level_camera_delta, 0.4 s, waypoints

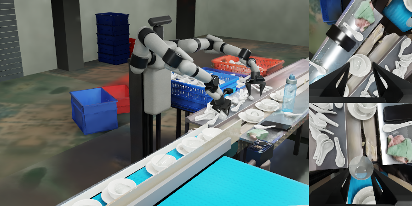R 392 730 1838, 35 86 36, 72 0 -70, 46. L 599 667 1973, -1 94 -33, -100 0 3, 59. Base. Camera 835, 0 34 94, 100 0 0

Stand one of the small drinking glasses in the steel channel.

R526510553529486475498 L500500500500500500499 B500500500
